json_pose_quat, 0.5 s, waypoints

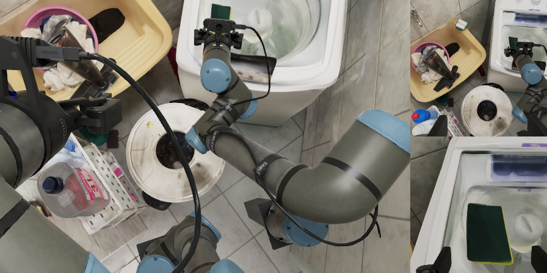R 654 -179 994, 71 -31 -63, -40 -92 0, 88. L 358 151 1530, 46 -16 -87, -34 -94 0, 87. Camera 184 20 1970, 15 -5 -99, -31 -95 0
{"right": {"position": [0.654, -0.179, 0.994], "rotation": [0.089, 0.884, -0.183, 0.421], "gripper": 0.088}, "left": {"position": [0.358, 0.151, 1.530], "rotation": [0.042, 0.953, -0.168, 0.249], "gripper": 0.087}}

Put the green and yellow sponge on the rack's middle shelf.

{"right": {"position": [0.704, -0.202, 0.949]}, "left": {"rotation": [0.042, 0.953, -0.169, 0.249]}}
